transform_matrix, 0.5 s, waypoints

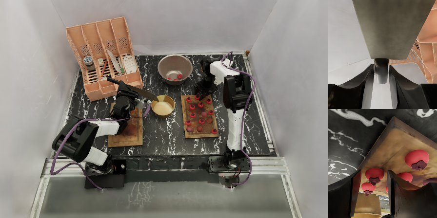R 395 -204 32, -2 0 -100, -86 -50 1, 42. L 375 220 187, 99 -6 -14, -11 34 -94, 21. Camera -203 23 971, 48 -1 -88, -4 -100 -1
right matrix: 0.502 -0.864 -0.020 0.395 -0.864 -0.503 0.005 -0.204 -0.014 0.015 -1.000 0.032; gripper: 0.042
left matrix: -0.099 -0.112 0.989 0.375 -0.940 0.335 -0.057 0.220 -0.325 -0.935 -0.138 0.187; gripper: 0.021

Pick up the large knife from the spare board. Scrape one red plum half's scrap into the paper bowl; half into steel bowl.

right matrix: 0.511 -0.859 -0.017 0.394 -0.859 -0.511 0.003 -0.204 -0.011 0.013 -1.000 0.029
left matrix: -0.134 0.091 0.987 0.383 -0.939 0.305 -0.156 0.211 -0.315 -0.948 0.045 0.223; gripper: 0.000
